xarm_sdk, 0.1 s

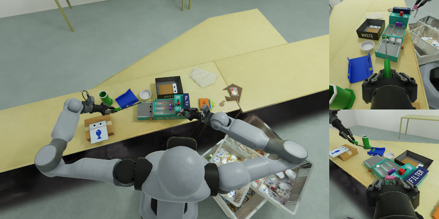R 449 -43 199, 48 65 -58, 80 -60 -1, 30. L 452 425 148, 31 -63 -71, -90 -44 0, 20. Camera -95 41 1249, 46 3 -89, 6 -100 0
right.set_servo_cartesian([448.6, -42.5, 199.2, -179.1, -54.2, 52.6])
right.set_gripper_position(282)
left.set_servo_cartesian([452.3, 424.5, 147.7, -180.0, -44.6, -64.1])
left.set_gripper_position(189)

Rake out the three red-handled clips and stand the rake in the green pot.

right.set_servo_cartesian([448.6, -42.5, 199.3, -179.1, -54.2, 52.6])
right.set_gripper_position(0)
left.set_servo_cartesian([494.0, 399.8, 124.5, -179.9, -42.8, -78.3])
left.set_gripper_position(0)
